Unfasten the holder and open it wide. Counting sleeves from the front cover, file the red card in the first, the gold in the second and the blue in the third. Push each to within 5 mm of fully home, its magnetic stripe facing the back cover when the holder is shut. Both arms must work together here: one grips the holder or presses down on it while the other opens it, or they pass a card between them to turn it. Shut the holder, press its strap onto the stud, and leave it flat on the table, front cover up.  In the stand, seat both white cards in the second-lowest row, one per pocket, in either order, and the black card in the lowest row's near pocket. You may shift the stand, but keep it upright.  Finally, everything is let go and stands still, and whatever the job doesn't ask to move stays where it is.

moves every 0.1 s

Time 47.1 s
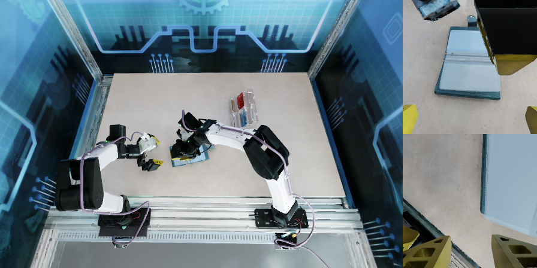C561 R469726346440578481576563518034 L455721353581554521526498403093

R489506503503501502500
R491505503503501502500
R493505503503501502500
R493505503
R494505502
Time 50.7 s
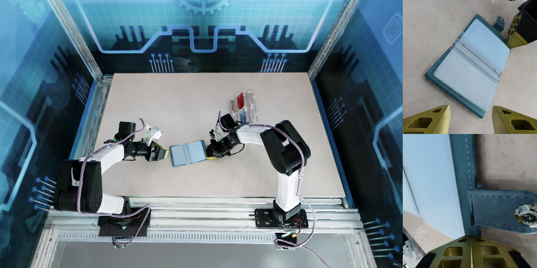C561 R502738353436575485574566512000 L459724356573565522561452437037

R501490504502499503500 L506512509478480501500
R500490503502500503500 L505513509477480501500
R499491502 L505514508477480501500
R498492501 L505514507477480501500
R499495500 L505515505477480501500
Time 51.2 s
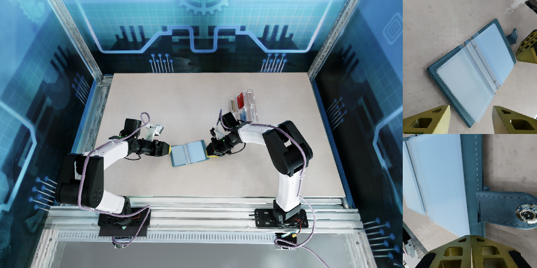C561 R502736354434574487573567513000 L461726358569569520571438467037

L505516504476480502500
L505516503476480502500
L505516502475480502500
L504518499475480502500
L503519498474480502500
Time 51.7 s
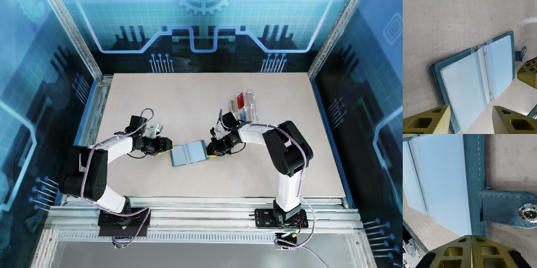C561 R502736354434574487572568513000 L463729360567573516574433500037

L502516497480485502500
L501513497487491503500
L500511496492495503500
L500510497495497504500
L501510497496499504500
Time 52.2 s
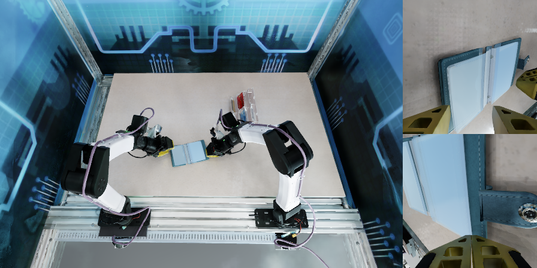C561 R502736354434574487572568513000 L463731359565574514573433515037

L501510497496499504500
L500509497497500503500
L499506498498499502500
L499503499
hold
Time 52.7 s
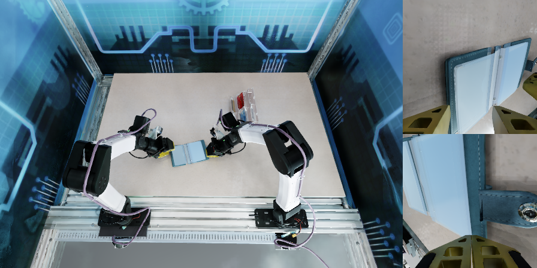C561 R502736354434574487572568513000 L463733359563577512575436518037

hold
hold
R498502496 L503501500
R497503493 L506502501
R497502494 L505501501
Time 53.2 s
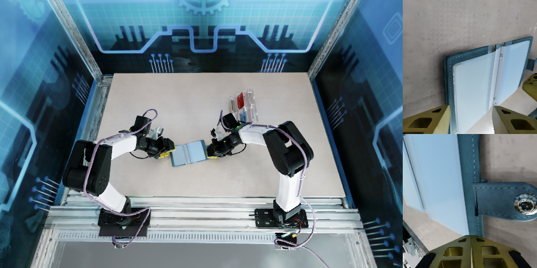C561 R503737353434574486573567512000 L464733358563577511575436518037

R496500499 L503500503
R495502502 L501500504
R495505502 L501502505
R495506501 L501502505
R496508501 L501503505
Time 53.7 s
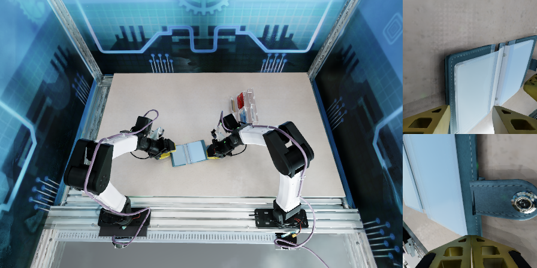C561 R503737353433573487573568512000 L465734358563577510575437519037

R496508500 L501504505503500500500
R496510500 L501505504503500500500
R496511499 L501506503
R496511499 L501505503
R497511499 L500504502
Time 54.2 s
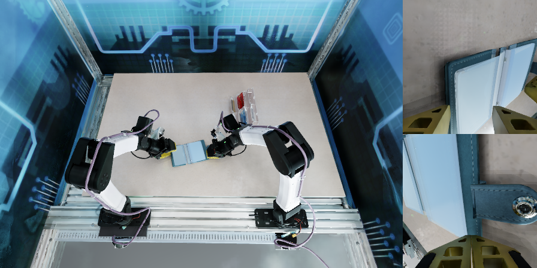C561 R503737353433573488572568513000 L465735359562577511575437519037

R497511499 L500504501
R497511498 L500503500
R497511498 L500503500
R497511498 L500503500
R498511498 L500503499
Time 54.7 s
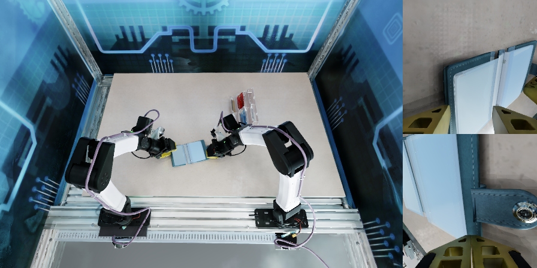C561 R502738354433573488572568513000 L465735359563577512575436518037

R498509497 L499503498
R499505498 L500502498
R499504498
R500504498
R500504498
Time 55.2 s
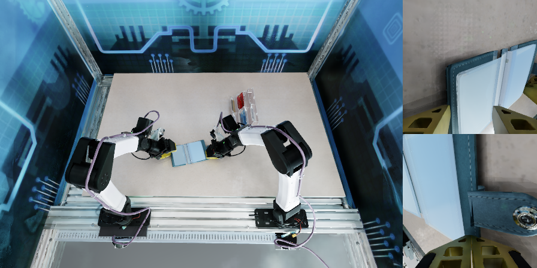C561 R502739353432573488572569513000 L465736359563577512575436518037

R500504498
R500504498 L501500500
R501504498 L503501500
R501504498 L504501501
R501504498 L504501502
R501504498 L505500503
R501504499 L506498504
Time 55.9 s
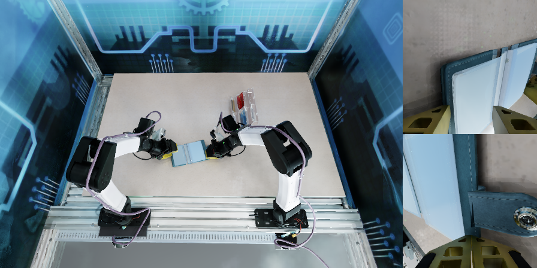C561 R502739353432573488572569513000 L467737358563577511575437518037

R501504498 L508497505
R501504498 L509497506
R501504498 L508496506
R501504498 L507496506
R501504498 L509490506
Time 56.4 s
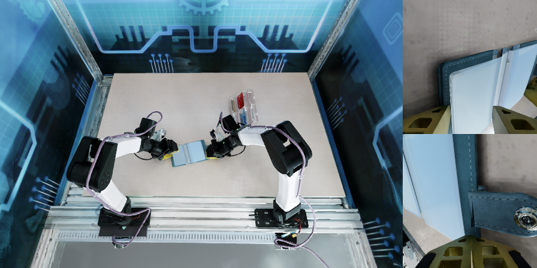C561 R502739353432573488572569513000 L467737358562578512575437520037

R501504498 L510484507502502499500
R501504499 L510484507502502499500
R501504498 L510485506503502498500
R501504498 L510484506503502496500
R501504499 L510484506503502496500
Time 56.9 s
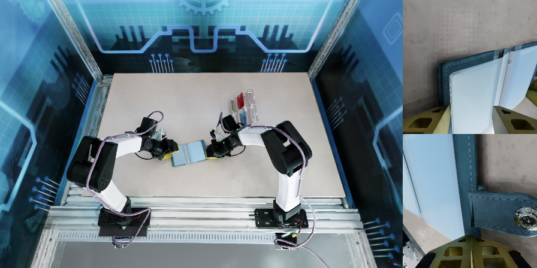C561 R502739353432573488572569513000 L467737358560580511577439521037

R501504498 L510484506503502496500
R501504498 L510484506503502496500
R501504498 L509485506503502496500
R501504498 L509485506503502495500
R501504498 L509487505503502495500
R501504498 L509487505503502495500
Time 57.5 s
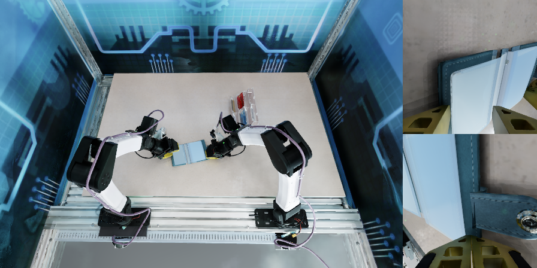C561 R502739353432573488572569513000 L467736359559580511577440521037

R501504498 L508489504503502495500
R501504498 L507491503503502496500
R501504498 L506494501502502496500
R501504498 L506495501501502497500
R501504498 L505496501501502497500
R501504498 L505496501501502497500
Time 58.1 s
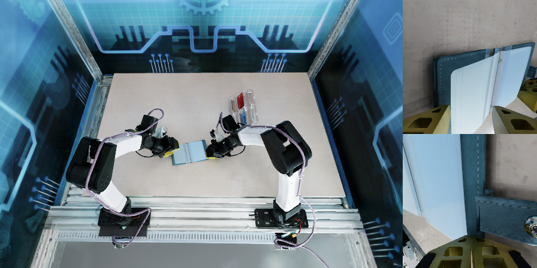C561 R502739353432573488571569513000 L468734360560579512577439519037

R501504498 L505496500501502497500
R502504498 L505497500501502497500
R502504498 L505497500501502497500
R501504498 L504493500501502497500
R502504498 L504489499501502497500
R502504498 L505485500501502497500
R501504498 L506483500500501497500
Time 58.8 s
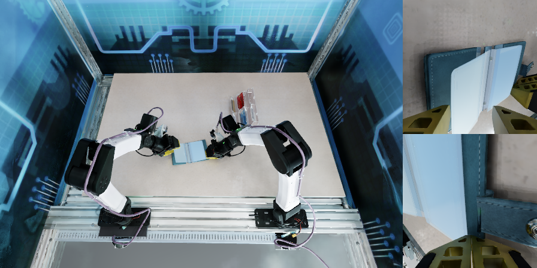C561 R502739353432573488571569513000 L469731361562577513575437517037

R501504498 L507485500
R502504498 L506490499
R502504498 L507496498497499502500
R502504498 L506501499496497504500
R502504498 L505506500495496506500
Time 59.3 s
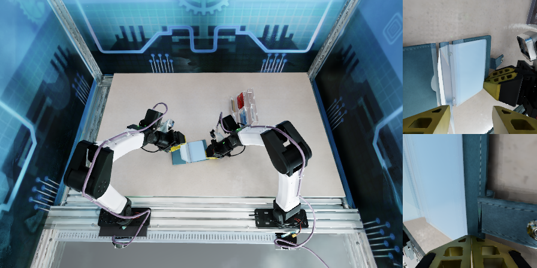C561 R502739353432572488571569513000 L478723361568573512572431512037

R502504498 L504509502495495506500
R502504498 L502513504496495507500
R502504498 L500518506495494508500
R502504498 L505522509496494509500
R502504498 L508524512496493509500
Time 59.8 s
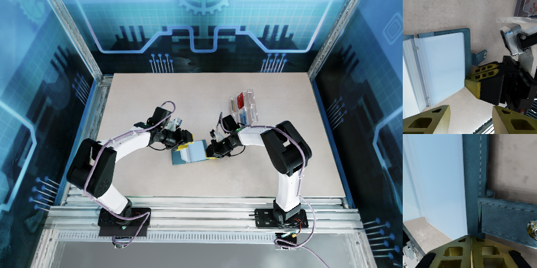C561 R502739353432572488571569513000 L487720360569571509571430512037

R502504498 L503523513498493509500
R502504498 L499522515499492509500
R502504498 L496522516500492509500
R502504498 L497524516500492509500
R502504498 L497524515500492509500
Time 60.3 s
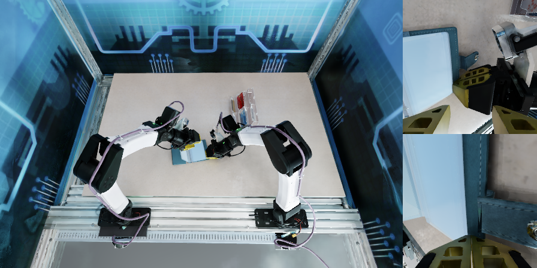C561 R502739353432572488571569513000 L493721361569572508571430513037

R502504498 L494524515500492509500
R502504498 L492524515500492509500
R502504498 L490526515500493509500
R502504498 L490528515500493509500
R502504498 L490529514501493509500
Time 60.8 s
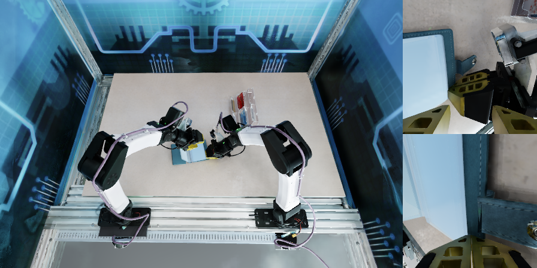C561 R502739353432572488571569513000 L496723362569572507571431514037

R502504498 L490527514501493509500
R502504498 L488524513501493509500
R502504498 L486523513501493509500
R502504498 L484522513501493509500
R502504498 L484522513501494509500
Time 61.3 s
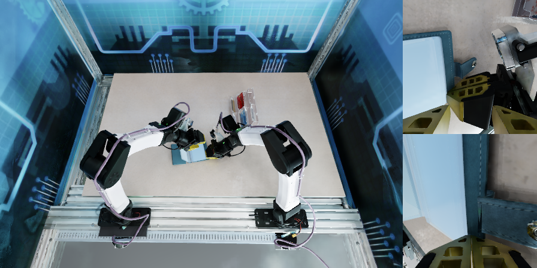C561 R502739353432572488571569513000 L497724362568572508571431514037

R502504498 L484522512501494509500
R502504498 L485519511501494508500
R502504498 L488513509501495506500
R502504498 L491507507501497504500
R502504498 L493505504501498502500
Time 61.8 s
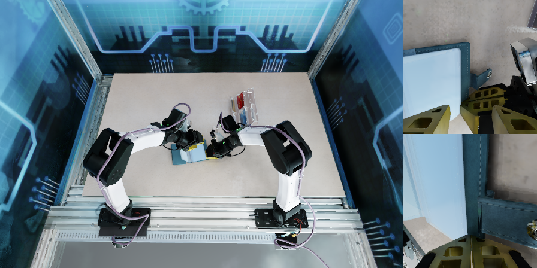C561 R502739353432572488571569513000 L495729364563577511575436517037

R502504498 L495503502
R502504498 L497502500
R502504498 L498502498
R502504498 L499502497
R502504498 L499502497
R502504498 L499502497
R502504498 L499502497
R502504498 L499502497
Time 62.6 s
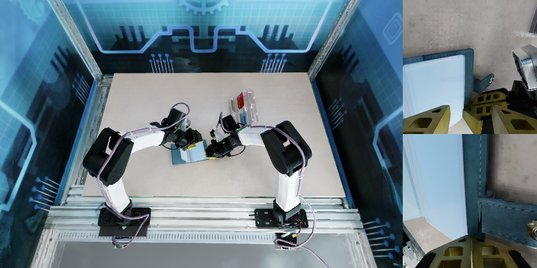C561 R502739353432572488571569513000 L494729366563577512575436517037

R502504498 L499501497
R502504498 L500500498
R502504498
R502504498
R502504498
R502504498 L502487499
R502504498 L504474500
R502504498 L501467499
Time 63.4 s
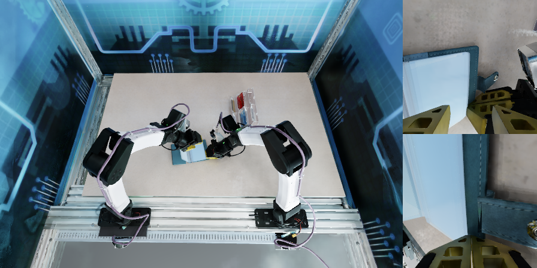C561 R502739353432572488571569513000 L493729365562578511576437518037

R502504498 L499459500
R502504498 L496456500
R502504498 L494457499
R502504498 L495468498
R502504498 L498476497
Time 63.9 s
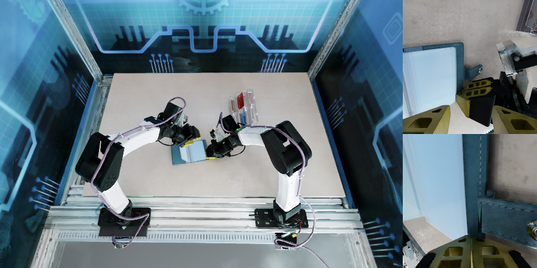C561 R502739353432572488571569513000 L491720365562578512576437518037

R502504498 L501482497
R502504498 L502483498
R502504498 L503482500
R502504498 L503482501
R502504498 L503483501
